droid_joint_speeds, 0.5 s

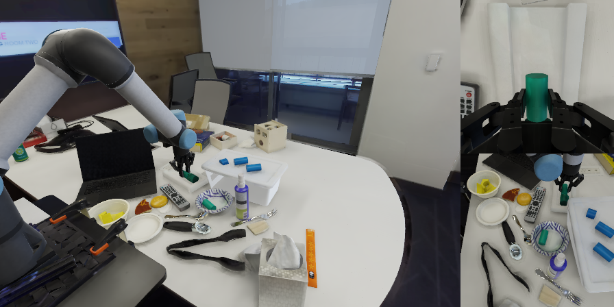R joints -184 -37 91 -144 -90 -83, 676 81 43, -1 -1 -100, 98 -20 -1, 27. Camera -47 -660 653, 74 49 -46, 53 -85 -4

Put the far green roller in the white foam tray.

[0.00, 0.01, -0.01, 0.00, 0.00, 0.00, 0.52]
